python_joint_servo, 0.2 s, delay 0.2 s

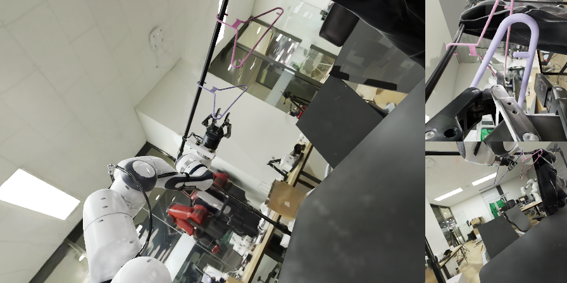R joints 19 36 13 -72 -94 76 18, 730 62 565, 30 -95 2, 2 -2 -100, 39. Camera -60 -582 365, 68 71 17, 47 -24 -85
arm.servo_j([0.327, 0.628, 0.230, -1.263, -1.648, 1.329, 0.310])
arm.gripper.move(0.039)

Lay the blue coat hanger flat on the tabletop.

arm.servo_j([0.314, 0.583, 0.232, -1.334, -1.629, 1.357, 0.350])
arm.gripper.move(0.040)
